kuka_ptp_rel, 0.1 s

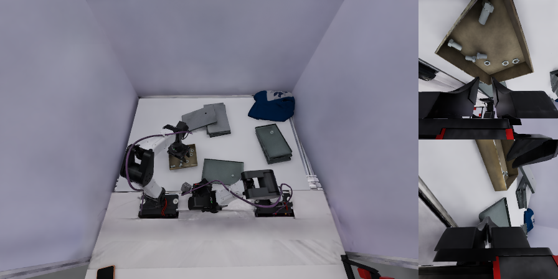R joints 95 115 56 -1 57 -4, 110 69 25, 81 35 -48, 58 -30 75, 0. L joints -22 93 61 -59 0 -85, 231 173 65, -3 0 -100, 89 -46 -3, 34. Camera -167 40 969, 50 -1 -87, -1 -100 0

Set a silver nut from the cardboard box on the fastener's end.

L: PTP_REL {A1 -0.01, A2 0.18, A3 -0.39, A4 0.56, A5 0.00, A6 -0.01}
L: GRIP(33.3)
